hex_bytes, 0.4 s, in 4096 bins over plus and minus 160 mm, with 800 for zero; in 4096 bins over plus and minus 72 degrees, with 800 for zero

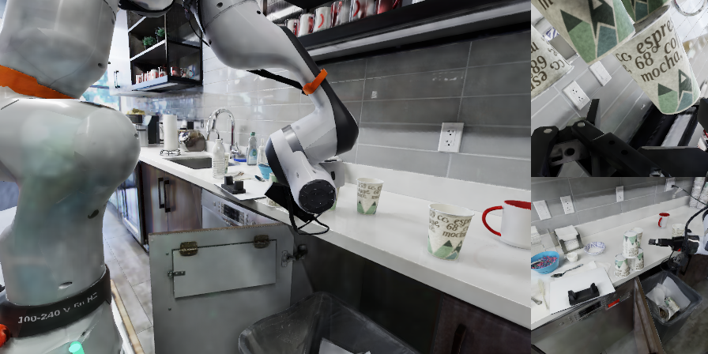R 112 127 792, 4 0 100, -83 -56 3, 88. Camera 297, 1 21 98, 100 -3 0

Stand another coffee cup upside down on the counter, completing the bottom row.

7386DF70E7E785DA72000
